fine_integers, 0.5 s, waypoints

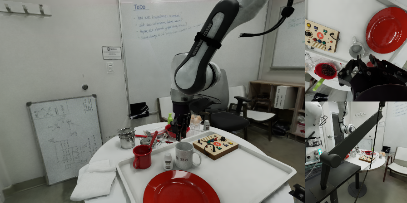R 578 121 164, 0 0 -100, -36 93 0, 35. Camera 119 489 480, 86 -44 -26, -47 -88 -4
57777,12128,16437,-5693,30881,5,3545

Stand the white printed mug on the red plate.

57598,12719,8175,-5617,30893,-20,3644
